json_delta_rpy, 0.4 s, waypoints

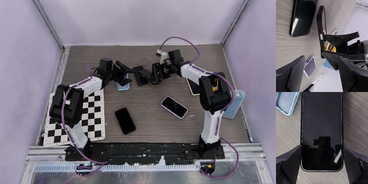R 421 -72 71, 32 69 -65, 55 -69 -47, 75. L 412 66 116, 55 -61 -57, 43 -38 82, 60. Camera -162 16 953, 48 1 -87, -1 -100 -2

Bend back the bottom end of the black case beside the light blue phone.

{"right": {"position": {"x": -8.4, "y": 15.6, "z": 28.9}, "rotation": {"roll": 4.4, "pitch": -2.1, "yaw": 2.4}, "grip": 0.65}, "left": {"position": {"x": 6.6, "y": -6.6, "z": 19.5}, "rotation": {"roll": -0.7, "pitch": -4.2, "yaw": 1.3}}}
